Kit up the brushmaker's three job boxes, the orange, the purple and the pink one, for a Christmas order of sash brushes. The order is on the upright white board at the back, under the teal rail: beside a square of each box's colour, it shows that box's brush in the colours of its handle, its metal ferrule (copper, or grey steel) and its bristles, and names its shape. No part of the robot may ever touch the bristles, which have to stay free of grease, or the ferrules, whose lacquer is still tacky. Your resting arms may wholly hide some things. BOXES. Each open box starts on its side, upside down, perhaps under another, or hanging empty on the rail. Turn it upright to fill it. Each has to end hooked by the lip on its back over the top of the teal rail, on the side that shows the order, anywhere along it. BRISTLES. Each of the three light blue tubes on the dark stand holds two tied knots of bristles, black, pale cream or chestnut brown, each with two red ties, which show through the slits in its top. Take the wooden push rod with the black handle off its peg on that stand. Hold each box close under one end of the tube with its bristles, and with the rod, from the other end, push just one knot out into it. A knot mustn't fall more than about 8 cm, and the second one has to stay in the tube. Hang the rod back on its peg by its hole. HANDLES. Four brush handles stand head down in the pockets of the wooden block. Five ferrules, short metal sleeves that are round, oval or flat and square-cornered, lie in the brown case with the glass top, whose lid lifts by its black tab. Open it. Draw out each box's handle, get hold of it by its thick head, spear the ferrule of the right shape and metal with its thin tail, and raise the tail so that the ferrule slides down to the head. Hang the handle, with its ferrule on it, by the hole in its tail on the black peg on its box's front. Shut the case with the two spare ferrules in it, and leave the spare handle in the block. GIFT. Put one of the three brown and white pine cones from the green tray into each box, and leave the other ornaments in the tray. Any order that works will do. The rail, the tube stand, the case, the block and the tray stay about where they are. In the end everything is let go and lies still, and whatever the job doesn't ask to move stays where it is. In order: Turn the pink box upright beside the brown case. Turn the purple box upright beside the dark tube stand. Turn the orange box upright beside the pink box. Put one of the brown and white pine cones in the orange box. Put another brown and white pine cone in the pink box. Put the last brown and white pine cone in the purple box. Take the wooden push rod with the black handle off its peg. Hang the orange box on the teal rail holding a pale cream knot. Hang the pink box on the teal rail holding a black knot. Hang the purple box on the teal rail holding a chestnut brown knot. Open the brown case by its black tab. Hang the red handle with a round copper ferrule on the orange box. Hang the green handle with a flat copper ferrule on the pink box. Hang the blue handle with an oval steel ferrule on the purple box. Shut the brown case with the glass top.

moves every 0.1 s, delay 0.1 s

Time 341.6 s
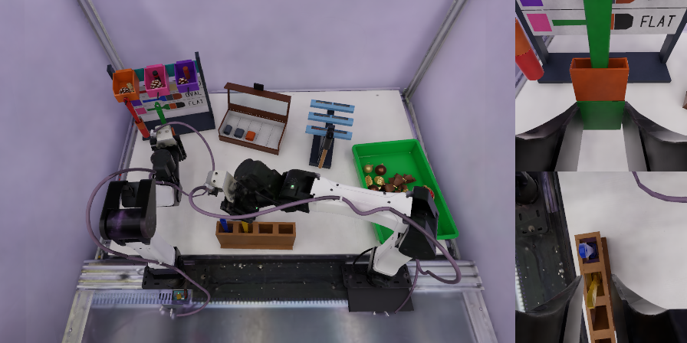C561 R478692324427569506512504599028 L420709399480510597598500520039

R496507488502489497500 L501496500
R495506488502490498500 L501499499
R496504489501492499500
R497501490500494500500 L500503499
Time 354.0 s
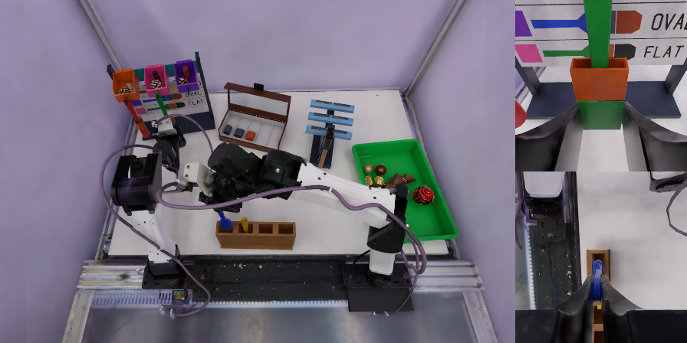C561 R469674321429570499500502600007 L417711415481497598598500519046

R513494540490508504494
R512496538489507505494
R511498539487507506494
R507499528489505505494
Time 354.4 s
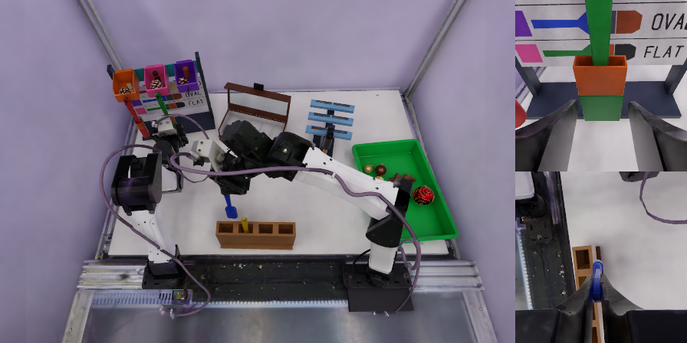C561 R473674334428569501510509599007 L417711415481497598598500519055

R504506530488505505494 L501501490
R500512530487504505494 L503502482
R498518536485505506494 L505502473
R497520531487504504494 L504499477
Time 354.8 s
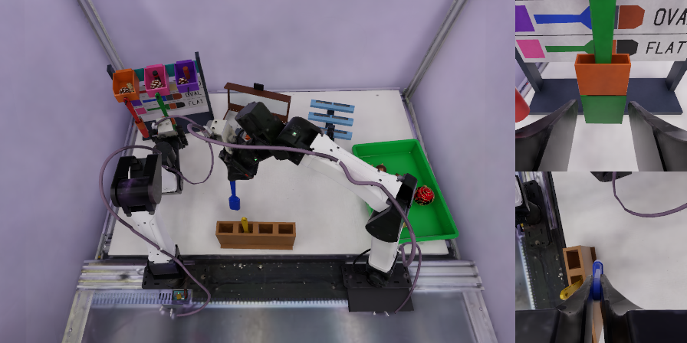C561 R477673343424565500516519597007 L417712412480499598598500520055

R495525533487505504494 L507495477500502500500
R493525532486505506494 L509493476499504501500
R492527536485506507494 L512496470496505501500
R493523530487504506494 L511498477496505501500
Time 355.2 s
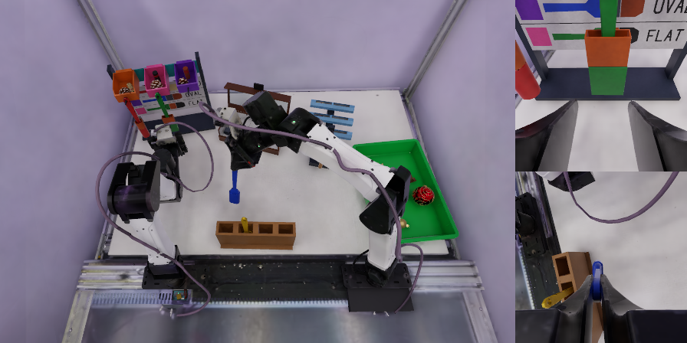C561 R477678354422563499522529593007 L417711405480500598598501520055

R492523533486506507494 L517502473491508502500
R489522532484505509494 L522509467486511503500
R488520531484505510494 L525512462483512504500
R486521531483505510494 L528510460483514504500
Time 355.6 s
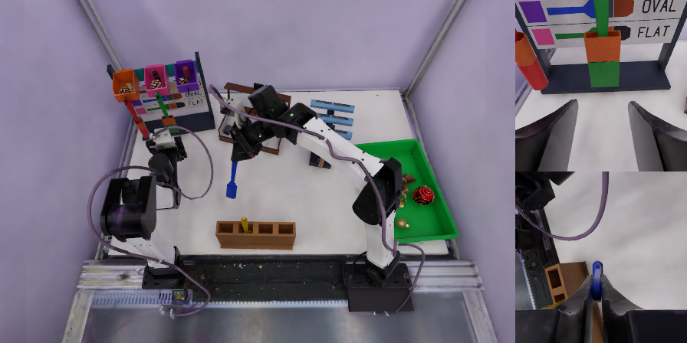C561 R476684364419558498527541587007 L420706397484503599599504516055

R487517531483506511494 L530517459480514504500
R485511528484506512494 L531526455477515504500
R484505524486505513494 L531528453476515504500
R485503522487504512494 L531530451476515504500
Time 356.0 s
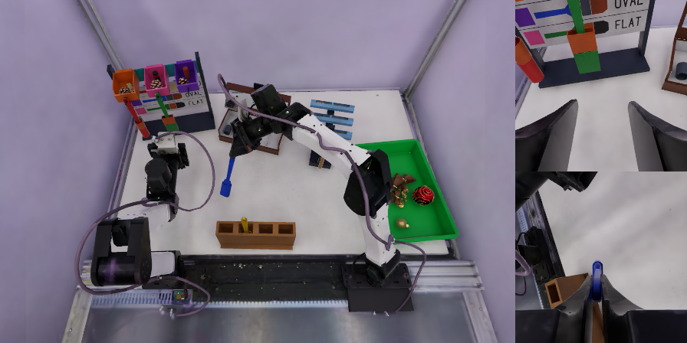C561 R474691372415553496531555578007 L427700387494509599599509505055

R486502520488503512494 L530533450475515504500
R489501515491501509494 L531535449474515505500
R492499511494500507494 L529536448474515505500
R495497508497499505494 L529535448474515505500
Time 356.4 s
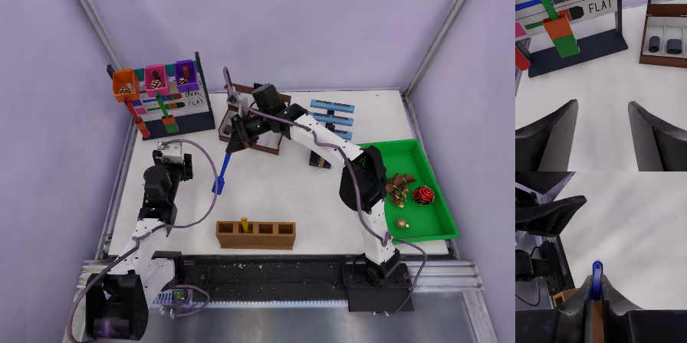C561 R471693376412546496530565570007 L436698374506520598599513492055

R496495506498499504494 L528530449474515505500
R497497506499499504494 L528524450476516505500
R498498506499499503494 L525518454478515505500
R499500506 L524519456478515506500
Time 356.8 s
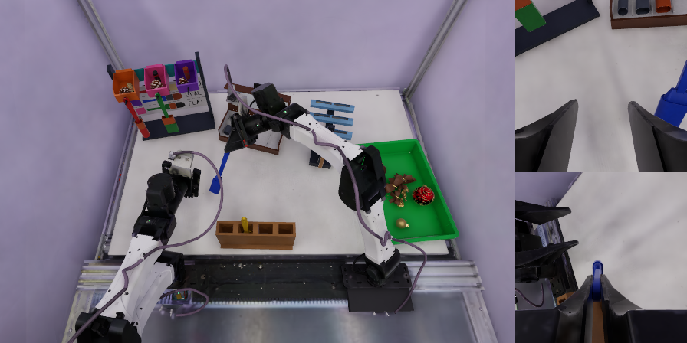C561 R470692376410544495529566569007 L444701361518535592596515476055

R499502505 L523520459478515506500
R500502502 L521519464480513506500
L517521473482512506500
L515521483484510505500
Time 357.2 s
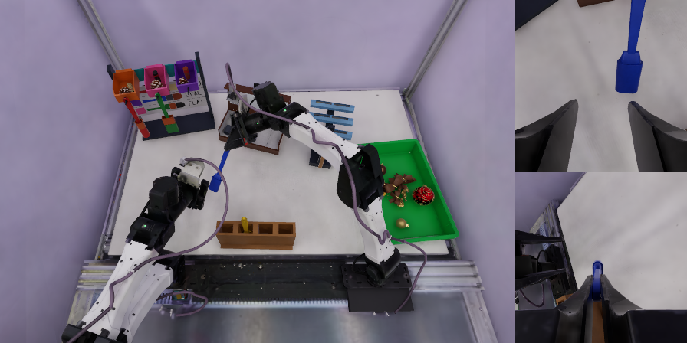C561 R470692378410543494527567569007 L451703351529548583591514460055

L510517491488507504500
L509516497491505503500
L508512500494504501500
L508509503496503500500
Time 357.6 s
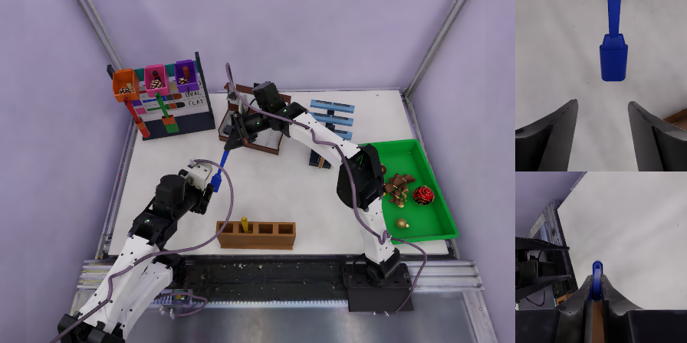C561 R470692378410543494527567569007 L454707349531557576588514454055

L508509506497502499500
L509508508
L509507509
L509506507
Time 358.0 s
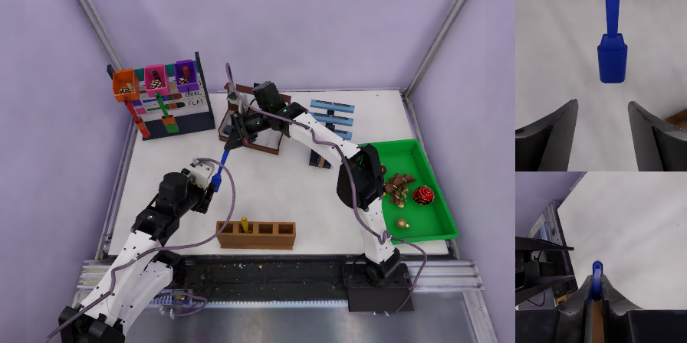C561 R470692378410543494527567569007 L454709350530559575588514454055

L508506504
L507506501
L506506500
L505507500
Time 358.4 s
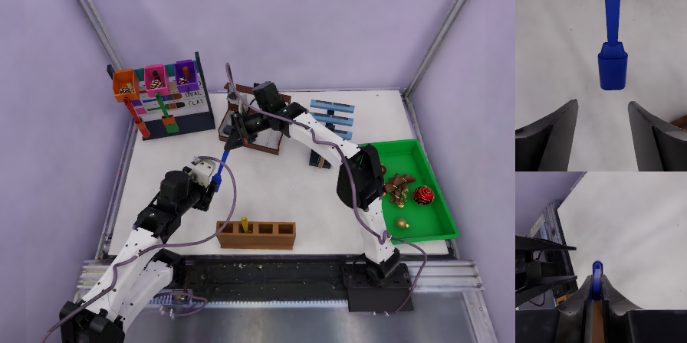C561 R470692378410543494527567569007 L455708352531558575587514454055

L504508499
L503507498
L502505498
L501502499
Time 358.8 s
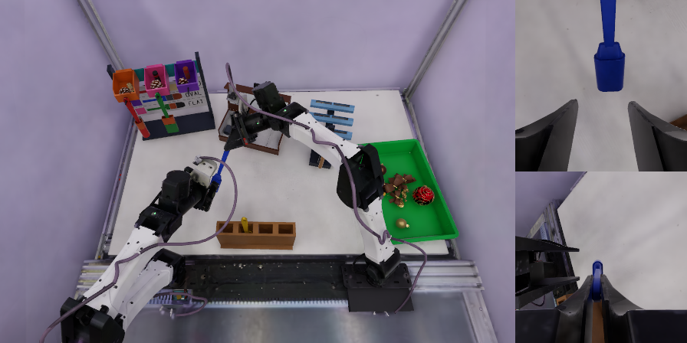C561 R470692378410543494527567569007 L456710352532559574587513452055

L501500499
hold
hold
hold
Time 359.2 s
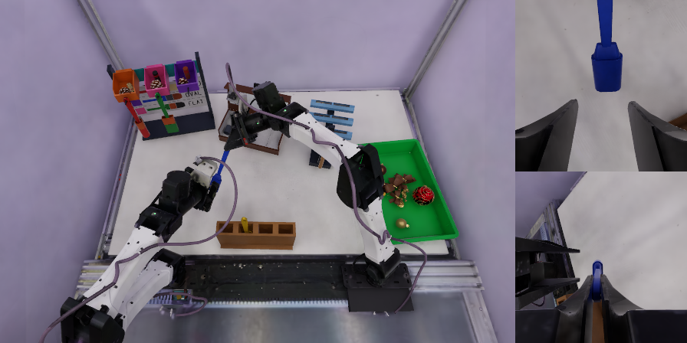C561 R470692378410543494527567569007 L456710352533559574587512452055

hold
L505506506499499500500
L509512511499498500500
L509512512
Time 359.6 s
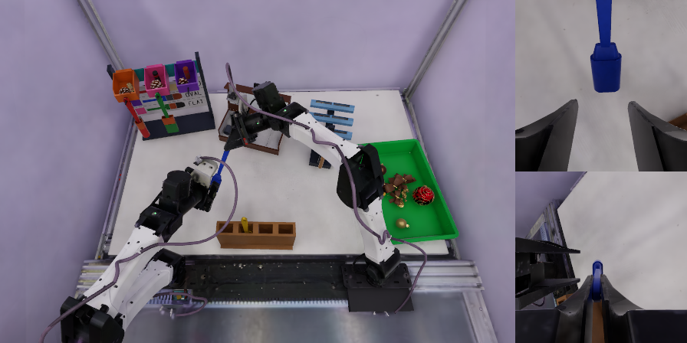C561 R470692378410543494527567569007 L457711352533559573587511451055

L507511514500496499500
L504504516502495499500
L505500517504495498500
L503500514503496499500
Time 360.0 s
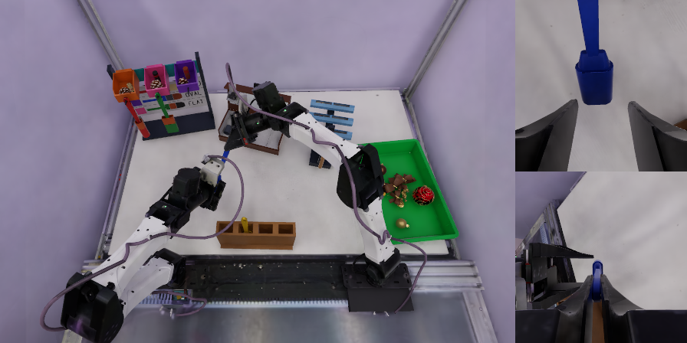C561 R470692378410543494527567569007 L460717355533563570587509451055

L502500512503497499500
L501500512503497500500
L501501512503498500500
L500503511503498501500
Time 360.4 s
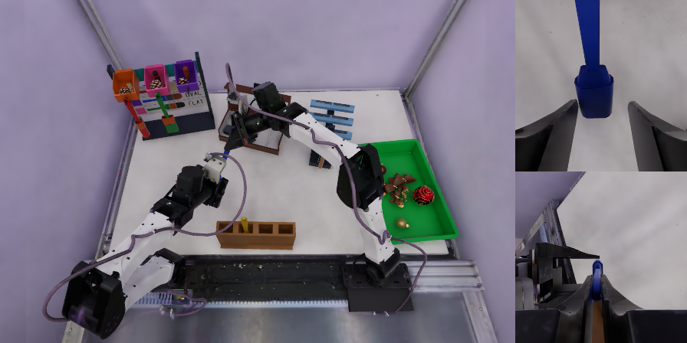C561 R470692378410543494527567569007 L462718357533562571588508453055

L500502511503498501500
L499500509503498501500
L499498507502498501500
L498497505
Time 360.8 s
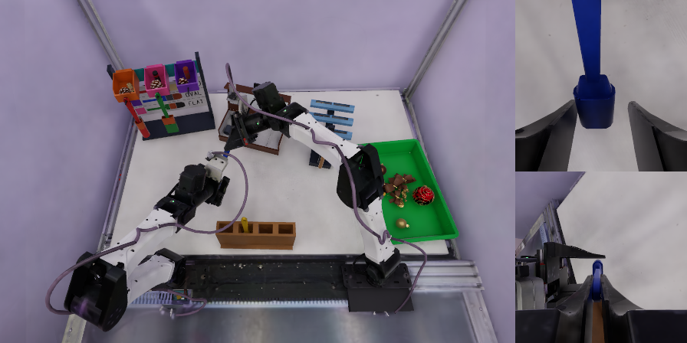C561 R470692378410543494527567569007 L463719359532562572588508453055

L498497504
L498497504
L498497504
L498497504
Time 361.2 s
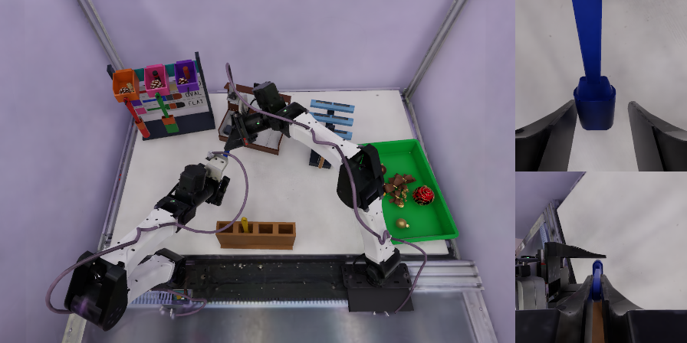C561 R470692378410543494527567569007 L462719359532562572588509453055

L498497503
L499497502
L500497502
L500497502
